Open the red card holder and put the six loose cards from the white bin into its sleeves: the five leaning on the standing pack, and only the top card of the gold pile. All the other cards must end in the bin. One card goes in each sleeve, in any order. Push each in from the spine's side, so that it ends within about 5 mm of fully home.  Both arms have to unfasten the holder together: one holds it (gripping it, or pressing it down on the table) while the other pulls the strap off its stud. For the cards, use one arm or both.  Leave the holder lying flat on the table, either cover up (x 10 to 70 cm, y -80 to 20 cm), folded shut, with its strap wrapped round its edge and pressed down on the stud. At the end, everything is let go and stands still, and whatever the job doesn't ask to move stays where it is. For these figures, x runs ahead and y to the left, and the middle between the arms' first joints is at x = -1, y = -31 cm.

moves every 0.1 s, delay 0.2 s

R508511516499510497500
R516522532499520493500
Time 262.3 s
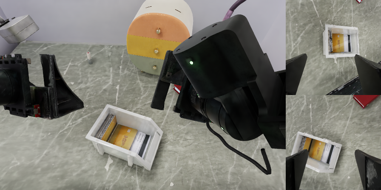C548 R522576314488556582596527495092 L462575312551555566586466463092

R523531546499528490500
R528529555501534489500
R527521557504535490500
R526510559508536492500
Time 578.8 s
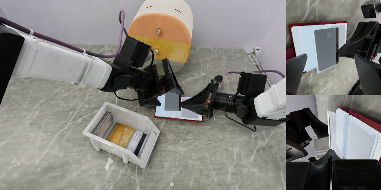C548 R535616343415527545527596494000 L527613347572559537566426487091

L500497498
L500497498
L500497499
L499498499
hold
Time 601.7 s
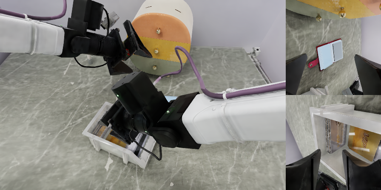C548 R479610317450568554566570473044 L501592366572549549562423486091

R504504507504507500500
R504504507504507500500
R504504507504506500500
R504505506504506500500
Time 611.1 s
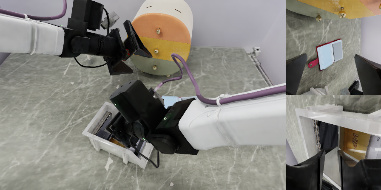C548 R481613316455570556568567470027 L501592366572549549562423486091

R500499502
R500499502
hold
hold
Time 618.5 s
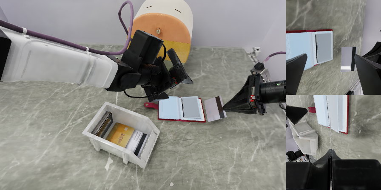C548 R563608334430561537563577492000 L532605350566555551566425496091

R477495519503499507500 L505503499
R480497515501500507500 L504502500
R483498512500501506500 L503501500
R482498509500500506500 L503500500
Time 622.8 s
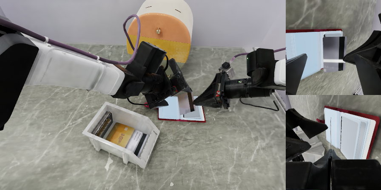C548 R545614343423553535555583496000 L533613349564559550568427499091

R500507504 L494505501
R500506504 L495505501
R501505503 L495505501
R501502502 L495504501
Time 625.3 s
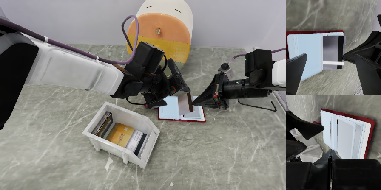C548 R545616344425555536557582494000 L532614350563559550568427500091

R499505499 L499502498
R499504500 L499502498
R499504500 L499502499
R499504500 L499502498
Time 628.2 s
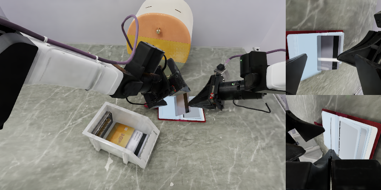C548 R542617345424554537557582497000 L532613350564559550568427500091

R496503499
R496503499
R497502499
R499502499
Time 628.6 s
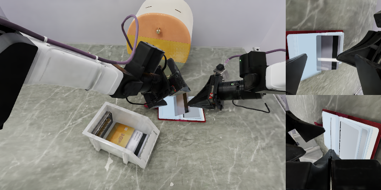C548 R542617345424554537557582497000 L532613350564559550568427500091

R501502499
R501502499
R501502499
R501502499
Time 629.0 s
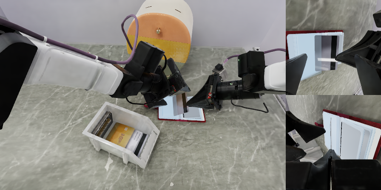C548 R541617345424554536557582497000 L532613350564559550568427500091

R501501499
R501501499
hold
R501501499
R501501499
R499502499500500502500
R497502499500500504500
R495503499500500506500
R494503499500500507500
R493503500500500509500
R493503500500500509500
R492502500500500510500
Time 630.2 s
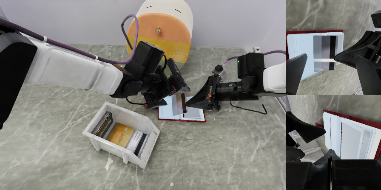C548 R540618345423551537554584496000 L532613350564559550568427500091

R493502500500499510500
R492501500501499510500 L500501500
R492500500501499509500 L501500500
R492499500501499509500
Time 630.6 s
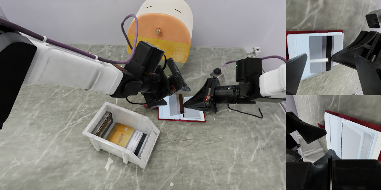C548 R538619345419545537547588496000 L532613350564558550568427500091

R492499500501499508500
R491499501501499508500
R491498501502499508500
R490498501502499508500
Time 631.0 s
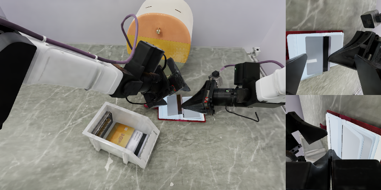C548 R537620345417540538542591495001 L531613350563559551568427500091

R491498501502499508500
R493497501502499506500
R496496502502499504500
R497495502502499503500
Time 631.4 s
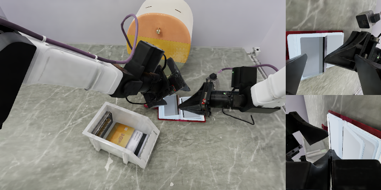C548 R535621345415536538537593495001 L531613350563559551568427500091

R497495502502499503500
R497495502502499503500
R497495502502499503500
R498495502502498502500
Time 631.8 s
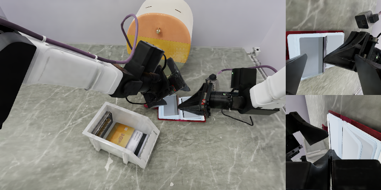C548 R534621345415535538536593495001 L531613350563559551568427500091

R498495502502498502500
R497495502502498502500
R497495502502498502500
R497495502502498502500
R498495502502498502500
R498495502502498502500
R499497501501499501500 L501494500501500499500
R500499500500500500500 L501488501502500498500
R500498500 L501482501503500497500
L501477501504500496500
L495477504503499497500
L491477507503498497500
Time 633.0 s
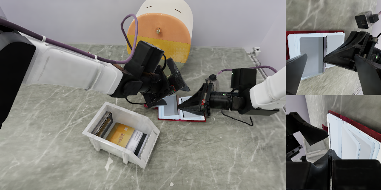C548 R534621345415535538536593495001 L531613350563559551568427500091

L487478510503497497500
L484479512503496497500
R502496500 L490481512504497496500
R503494500501500501500 L500475515506498494500
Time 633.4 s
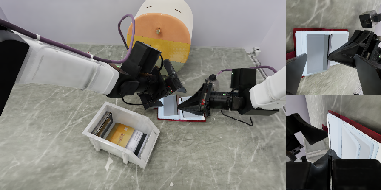C548 R534621344415535538536593494001 L526616348560564549571430505091

R504492500501500502500 L505478514506499495500
R505491500 L505481514506499495500
R505490500501500503500 L506483514506499496500
R506488500501500504500 L506482514506499496500
R507486500501500504500 L506482514506499496500
R508484499501499505500 L506482514506499496500
R509482499501499506500 L506482514506499495500
R509482500501500506500 L506482514506499495500
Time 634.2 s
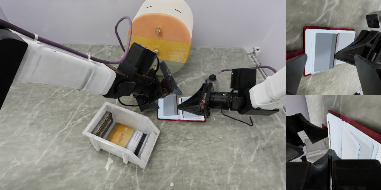C548 R534621344414535538536593494001 L525616348560564548571430505091

R508482501502500505500 L506482514506499496500
R507482500502499505500 L506483514505499496500
R507483500502499505500 L505484513505499496500
R507483501502499505500 L505484510505500496500
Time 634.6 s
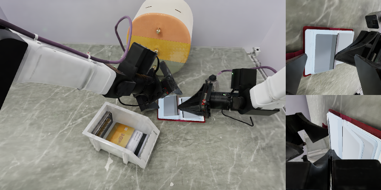C548 R534621344414535537535593493001 L525616349560563549571430505091

R507483501502500505500 L505485506504500496500
R506484501503500504500 L506485504504501496500
R504486502503499503500 L506486504504501496500
R502490502504499502500 L505487503503501497500
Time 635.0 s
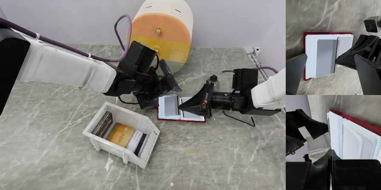C548 R536619344413533537532594492000 L525616351560563550570429505091

R500495502503499501500 L504489502502500497500
R500498503 L502492501
R500499503 L501495500
R501499504 L501496499
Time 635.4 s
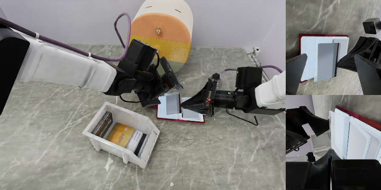C548 R536617343412530536530595494000 L526614352561560552569427503091

R501499504 L500497499
R501500503 L500497499
R501500503 L500497499
R501500503 L500497499
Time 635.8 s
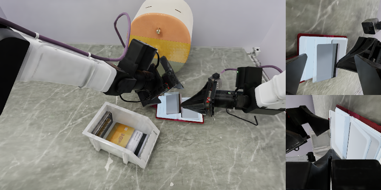C548 R536617343412530537530595494000 L527613352561560552569427502091

R500500502 L500497499
L500497499
L500498499
L500498499
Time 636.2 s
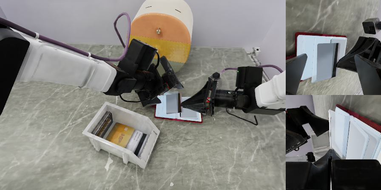C548 R536616344412530537530595495000 L527613352561560552568427503091

L500498499
L500498499
hold
hold
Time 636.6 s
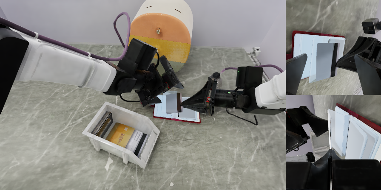C548 R536616344412530537530595496000 L527613352562559552568427503091

L499503498
L499503499
L499503499
L499505498
L499507498499500502500
L501507497499501502500
L504507496
L507507495500502501500
L509506495
L511506496500503501500
L513506495500503501500
L512508496500503501500
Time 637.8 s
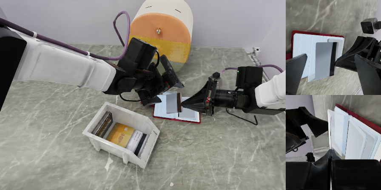C548 R536617344412530537531595495000 L527612352562559552568427503091

L509512496
R500501500500501500500 L508513497
R500501501500502500500 L508515497499502501500
R499502501500503500500 L508515497
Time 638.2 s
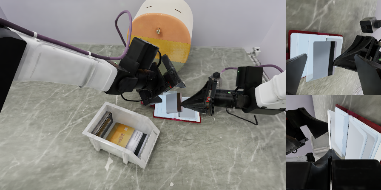C548 R536617344412530538531595496000 L528612352562559552568427502091

R499503501500504500500 L508515497
R498504499499504500500 L507515498
R498504498499504500500 L507515498
R498505497499504500500 L506514498
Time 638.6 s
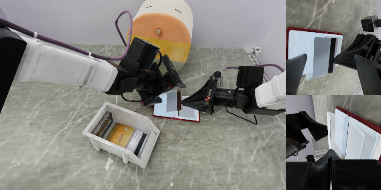C548 R536616346414530541531595495000 L528612352562559552568427502091

R497505497499503500500 L504511498
R497504496 L502505499
R496504496 L500504499
R496504495 L499504499
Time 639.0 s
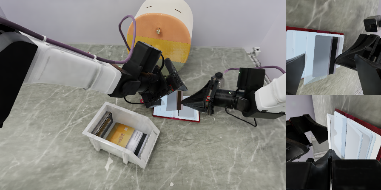C548 R537617346416530544531595494000 L530614351562559551568427501091

R496505494 L499504499
R496505494 L499504498
R497504495 L499504498
R497504495 L499504498
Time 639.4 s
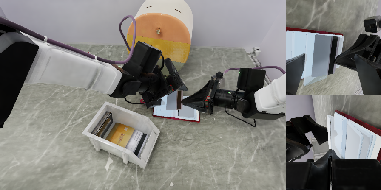C548 R537617346416530545531595495000 L530614351562559551568427501091

R499503497 L499504498
R499503497 L499504498
R499503498 L499504498
R499503498 L499504498
R499503498 L499503498
R500503498 L499503498
R500503498 L499503498
R500502498 L499503499
R500502498 L499503499
R500502498 L499503499
R500502498498500500509 L499503499
R500502498498500500509 L499503499
R500503499499500497510 L499503499
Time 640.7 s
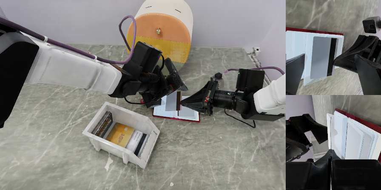C548 R536617346416530545531595494001 L530614351562559551568427501091

R501501504502500493500 L499503499
R502500507503501490505 L499503499
R502497510505500489500 L499503499
R503492514507500488506 L498503499
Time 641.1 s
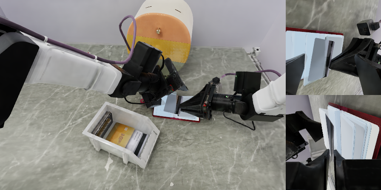C548 R535621342416536541534593486011 L530614351563559551568427501091

R504489517509500487500 L499503499
R505491517509501487506 L499503499
R506494516508501486500 L499503499
R506493516508501489500 L499502499
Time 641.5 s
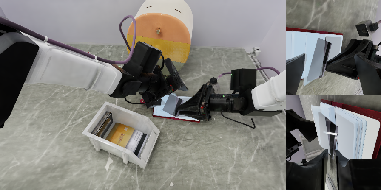C548 R534622341419544539543589486017 L530614351563559551568427501091

R506493516507501492500 L499502499
R507493516507502494500 L499502499
R507493515507502495500 L499502499
R507493516507502496500 L499502499
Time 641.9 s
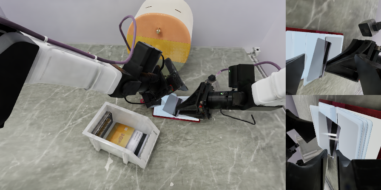C548 R534622342421549538548587487018 L530614351563559551568427501091

R507493516507503496500 L499502499
R507493515507503496500 L499502499
R506494513506502497500 L499502499
R504494510505501499500 L499502499
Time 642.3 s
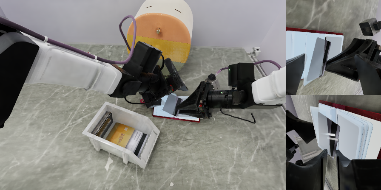C548 R534621343423550539550586488019 L530614351563559551568427501091

R501495506503500500500 L499502499
R499496501 L499502499
R499496500 L499502499
R499497500 L499502499
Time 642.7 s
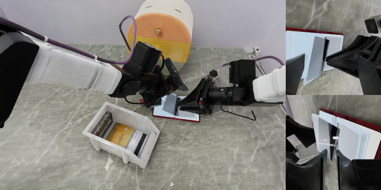C548 R535621345425551542553584491019 L530614351563559551568427501091

R499497500 L499502499
R499497500 L499502499
R499497500 L499502499
R499497500 L499502499
R498497499 L499502499
R498497499 L499502499
R498498499 L499502499
R498498499 L499502499
R499499499 L499502499
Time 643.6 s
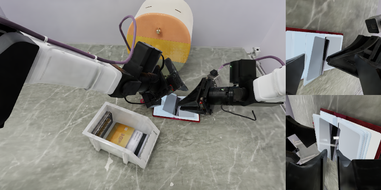C548 R535621345425551542552585491019 L530614351563559551568427501091

L499502499
hold
hold
hold
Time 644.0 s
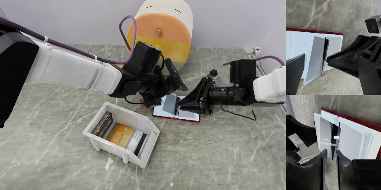C548 R535620345424550542552585492019 L530614351563559551568427501091

R504499502500502499494
R508499503500503498494
R511499505500504496491
R514500507500505495495
R514502511499504494494
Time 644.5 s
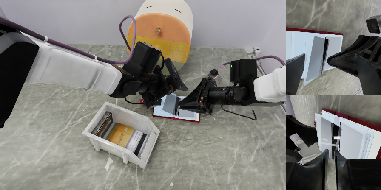C548 R536619346424550543552585492012 L530614351563559551568427501091

R513506515498503493500
R511508513498502494500
R510513510497502494496
R509520505494502494500
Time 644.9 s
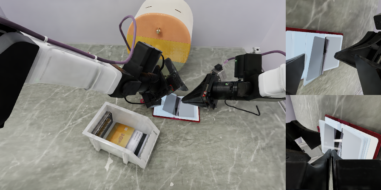C548 R539615351426549546553585494003 L530614351563559551568427501091

R509523503493502494500
R508523505493502494500
R507523502494502495500
R506524500494501495500
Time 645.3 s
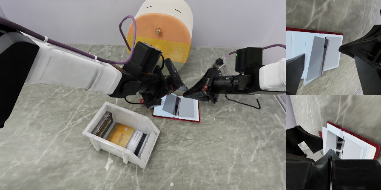C548 R540615354427551546554584494000 L530614351563559551568427501091

R505525497494501496500
R505525497495501496500
R504524497495502496500
R503523498496502496500
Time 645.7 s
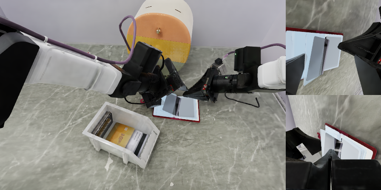C548 R540617354427552545555583493000 L530614351563559551568427501091

R504522498496502496500
R504521498496502496500
R504521497496502496500
R504520497496502496500
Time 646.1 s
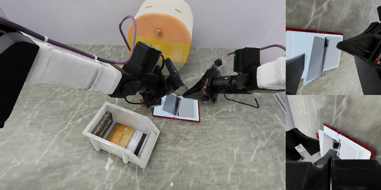C548 R540617355428552545555583493000 L530614351563559551568427501091

R503520497496502496500
R503518497496501497500
R502513497498501498500
R502507498
